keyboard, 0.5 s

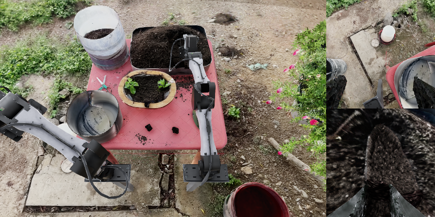R 132 885 883, -8 58 81, 100 1 10, 30. L -502 650 293, -44 87 24, 48 0 88, 94. Camera 962, -1 88 47, 100 1 0

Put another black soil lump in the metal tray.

R> a1 f1 x3
